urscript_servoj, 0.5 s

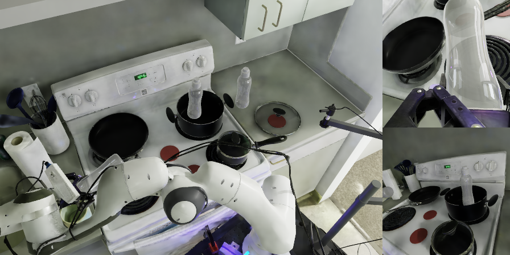R joints 42 58 36 -48 -69 57 -29, 501 419 151, 24 -79 -56, -95 -9 -29, 67. Camera -173 477 1147, 51 -39 -76, -61 -79 0
servoj([0.7262, 1.0046, 0.6221, -0.8330, -1.2016, 0.9928, -0.5125])
rq_move(62)

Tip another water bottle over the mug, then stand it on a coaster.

servoj([0.7618, 1.0279, 0.6073, -0.7663, -1.1993, 0.9702, -0.5700])
rq_move(175)
